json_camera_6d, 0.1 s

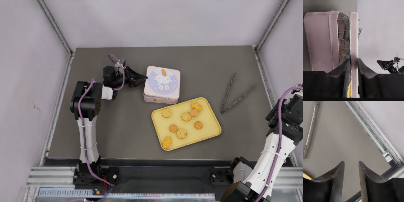R 500 64 822, 49 -21 85, 79 51 -33, 26. L -36 -121 1085, 88 -36 31, 11 -47 -87, 14. Camera 965, -4 -49 -87
{"right": {"position": [0.500, 0.064, 0.822], "rotation": [0.369, -0.832, -0.413, 0.792, 0.514, -0.328], "gripper": 0.026}, "left": {"position": [-0.036, -0.121, 1.085], "rotation": [-0.462, -0.804, 0.375, 0.114, -0.473, -0.874], "gripper": 0.014}}

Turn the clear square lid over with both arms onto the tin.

{"right": {"position": [0.500, 0.064, 0.822], "rotation": [0.369, -0.832, -0.413, 0.792, 0.514, -0.329], "gripper": 0.026}, "left": {"position": [-0.039, -0.123, 1.094], "rotation": [-0.468, -0.789, 0.398, 0.072, -0.483, -0.873], "gripper": 0.000}}
